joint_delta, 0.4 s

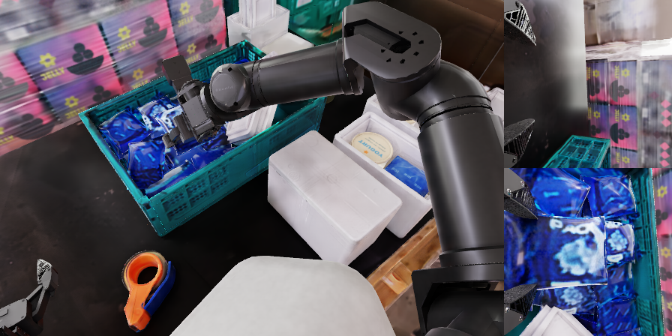R joints 64 -145 -51 -83 -149 17 -42, 658 -225 191, 57 -9 -82, -13 -99 1, 81. L joints -2 10 3 -121 9 44 -5, 592 237 154, 95 -13 -27, -14 -99 -1, 92. Camera 105 -3 804, 48 -37 -79, -61 -79 0

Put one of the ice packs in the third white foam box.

R372676524355553584489459
